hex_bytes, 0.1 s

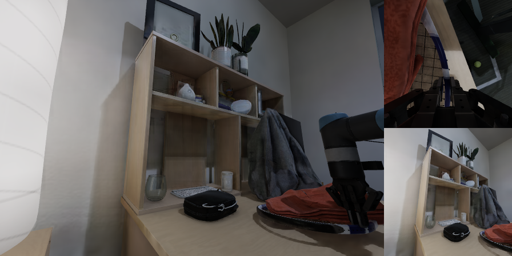R 469 170 466, 3 99 -14, 21 -14 -97, 10. Camera 239, -1 -15 99, 100 -3 0

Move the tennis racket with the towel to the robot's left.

7B58288068098107E8FFF
